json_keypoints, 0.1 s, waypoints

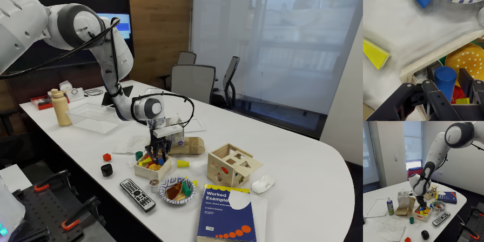R 589 -10 61, -14 -22 -96, -97 23 9, 39. Camera 34 -595 659, 70 57 -43, 63 -78 -1
{"arm": {"points": [606.2, 16.8, 176.9, 617.7, -16.8, 58.5, 560.2, -3.0, 63.9]}}

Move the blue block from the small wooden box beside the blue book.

{"arm": {"points": [606.1, 17.8, 176.7, 617.4, -16.6, 58.6, 560.5, -3.2, 63.8]}}
